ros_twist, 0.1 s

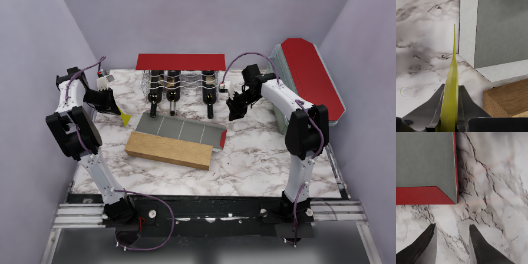R 397 -110 96, 3 64 -77, 94 -27 -20, 25. L 424 400 98, 34 -47 -82, -19 -88 43, 7. Camera -110 43 852, 49 -1 -87, -1 -100 0

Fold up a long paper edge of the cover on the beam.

right_twist: {linear: {x: 0.001, y: 0.003, z: -0.055}, angular: {x: 0.00, y: 0.00, z: 0.00}}
right_gripper: {position: 0.026}
left_twist: {linear: {x: 0.004, y: 0.001, z: -0.046}, angular: {x: 0.01, y: -0.04, z: -0.02}}
left_gripper: {position: 0.000}
